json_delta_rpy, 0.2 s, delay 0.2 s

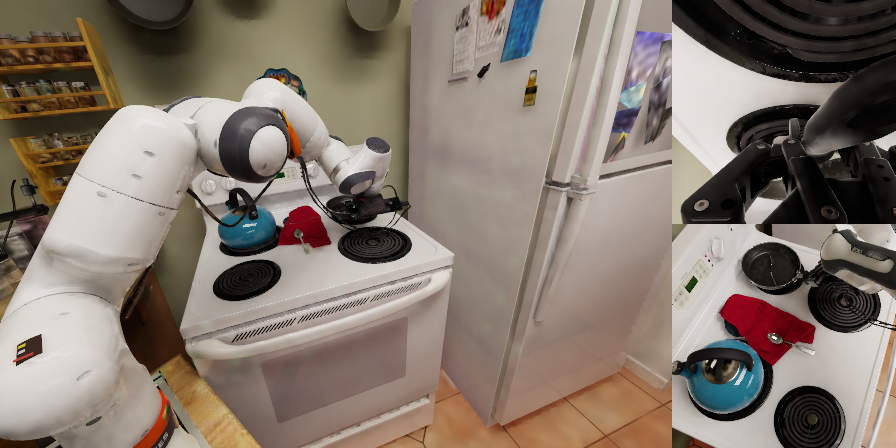R 795 115 51, 34 45 -82, -80 60 0, 34. Camera 39 -435 462, 67 60 -43, 64 -77 -9

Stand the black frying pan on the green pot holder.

{"arm": {"grip": 0.00}}
